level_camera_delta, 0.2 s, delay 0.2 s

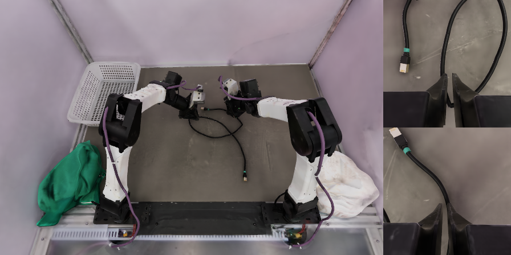R 142 822 550, -47 72 52, 75 1 66, 6. L -3 804 511, 81 58 -10, -11 -3 -99, 6. Camera 855, -3 87 49, 100 3 0

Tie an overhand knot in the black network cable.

R497504444499471500494 L497494507501503500494
